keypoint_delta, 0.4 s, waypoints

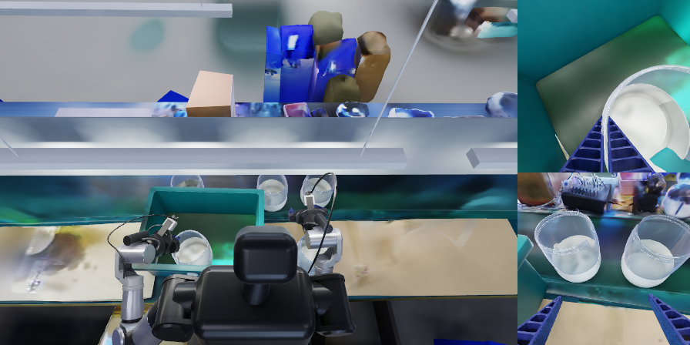R 218 1177 622, -13 57 81, 99 -1 17, 103. L -330 1235 499, 32 76 56, 85 3 -52, 6. Camera 1416, 1 82 57, 100 -2 0

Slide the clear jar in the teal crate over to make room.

L498508500495500504506500497
